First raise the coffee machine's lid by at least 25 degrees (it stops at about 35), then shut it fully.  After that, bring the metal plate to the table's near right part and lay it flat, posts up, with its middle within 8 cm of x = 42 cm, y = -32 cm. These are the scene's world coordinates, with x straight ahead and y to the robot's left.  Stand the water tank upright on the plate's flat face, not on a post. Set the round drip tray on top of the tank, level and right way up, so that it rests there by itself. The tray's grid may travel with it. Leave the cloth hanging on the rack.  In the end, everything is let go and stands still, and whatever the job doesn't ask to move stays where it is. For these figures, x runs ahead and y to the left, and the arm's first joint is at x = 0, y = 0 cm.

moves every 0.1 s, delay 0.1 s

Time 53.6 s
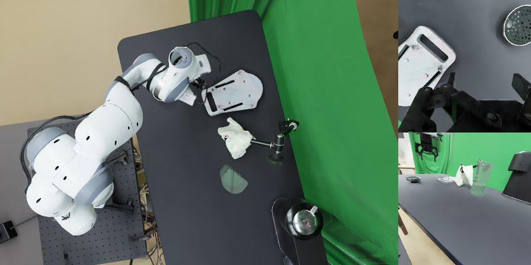C587 R493808314504600500414503552084e423684236

R525506499501528504500
R525508499501528505500
R525509499500528505500
R525511499500528504500
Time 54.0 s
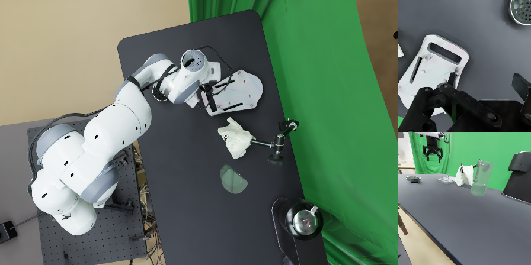C587 R502810313504600500432502574084e427687238

R526515499501527504500
R524517500501525504500
R518516501501520504500
R512517502500514504500
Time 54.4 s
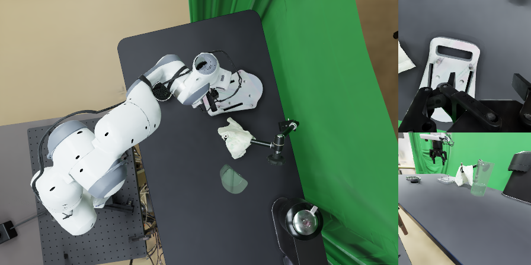C587 R511813311504600500453502588084e431691240

R507517503500510504500
R504516504501507504500
R503515503501505504500
R502513503501504503500
